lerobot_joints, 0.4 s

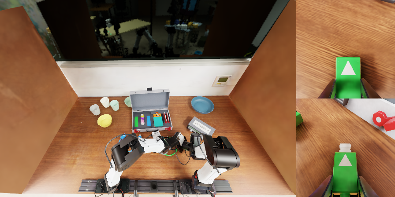R joints -5 98 13 37 -46 -39, 279 -148 15, 52 69 -51, 80 -61 0, 24. L joints -61 113 67 -38 -33 -79, 255 -18 20, 50 19 -84, 35 -94 0, 24. Camera -75 20 878, 68 2 -74, 1 -100 -2
{"right_j1.pos": -4.8, "right_j2.pos": 97.5, "right_j3.pos": 13.2, "right_j4.pos": 37.2, "right_j5.pos": -46.2, "right_j6.pos": -38.9, "right_grip.pos": 25, "left_j1.pos": -61.1, "left_j2.pos": 113.3, "left_j3.pos": 67.4, "left_j4.pos": -37.6, "left_j5.pos": -33.1, "left_j6.pos": -79.2, "left_grip.pos": 25}

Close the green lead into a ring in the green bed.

{"right_j1.pos": -4.7, "right_j2.pos": 87.3, "right_j3.pos": 14.8, "right_j4.pos": 25.7, "right_j5.pos": -46.1, "right_j6.pos": -38.7, "right_grip.pos": 0, "left_j1.pos": -59.0, "left_j2.pos": 100.8, "left_j3.pos": 62.6, "left_j4.pos": -34.4, "left_j5.pos": -29.7, "left_j6.pos": -57.7, "left_grip.pos": 0}
